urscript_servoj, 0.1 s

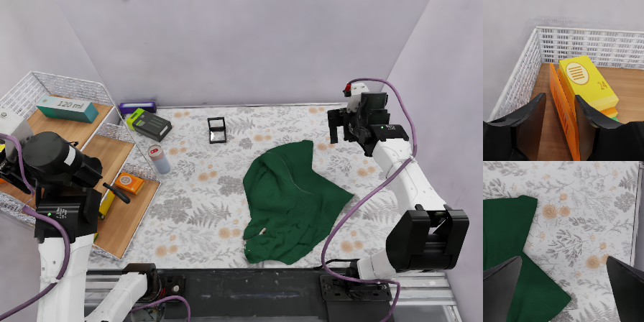R joints 0 88 77 -29 1 -10, 428 -314 228, 78 -2 -63, 10 -98 14, 92. L joints -1 52 76 -15 -79 10, 157 471 475, 19 98 4, 98 -19 0, 35. Camera -121 7 903, 55 2 -84, 0 -100 -3
servoj([-0.0012, 1.5356, 1.3500, -0.5017, 0.0115, -0.1684]) # right
rq_move(1) # right
servoj([-0.0091, 0.9000, 1.3293, -0.2583, -1.3782, 0.1680]) # left
rq_move(159) # left

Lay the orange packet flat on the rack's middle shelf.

servoj([-0.0080, 0.9026, 1.3354, -0.2787, -1.3846, 0.1549]) # left
rq_move(224) # left
